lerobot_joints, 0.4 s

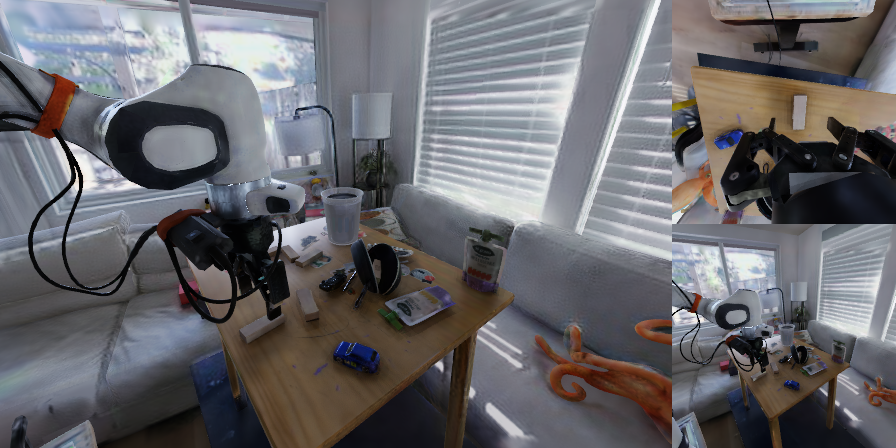R joints -1 -30 -1 -150 -1 121 1, 376 -15 54, 1 0 -100, 2 100 0, 88. Camera 199 -385 355, 64 66 -38, 71 -70 -3
{"j1.pos": -1.0, "j2.pos": -30.1, "j3.pos": -1.0, "j4.pos": -150.3, "j5.pos": -1.0, "j6.pos": 120.7, "j7.pos": 0.5, "grip.pos": 100}

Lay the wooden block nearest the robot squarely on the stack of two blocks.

{"j1.pos": -0.8, "j2.pos": -27.8, "j3.pos": -0.9, "j4.pos": -152.1, "j5.pos": -0.6, "j6.pos": 124.5, "j7.pos": 1.1, "grip.pos": 100}
